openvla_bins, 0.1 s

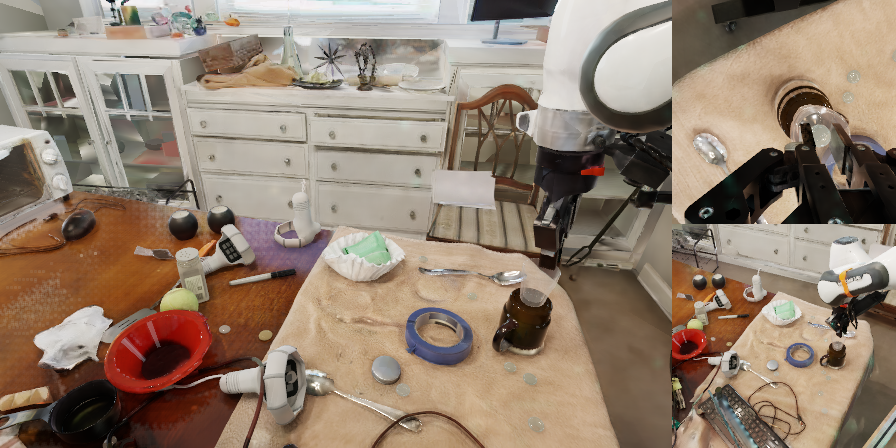R 310 47 563, 10 88 46, -66 41 -64, 16. Camera 511, 0 -86 -52

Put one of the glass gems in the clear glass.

128 130 129 128 128 128 0
